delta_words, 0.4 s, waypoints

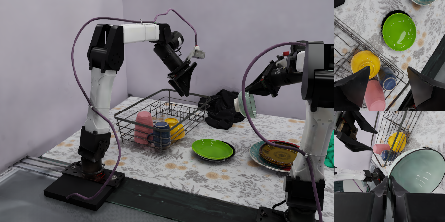R 271 325 980, -64 39 66, 56 83 6, 4. L 68 370 1082, 63 76 -14, 19 -33 -92, 72. Camera 579, 0 38 92, 100 0 0

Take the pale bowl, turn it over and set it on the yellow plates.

R right 30 down 40 near 20 tipnear 8 ccw 1 tipright 23 close 4 L left 35 down 30 away 15 tipaway 5 ccw 1 tipleft 23
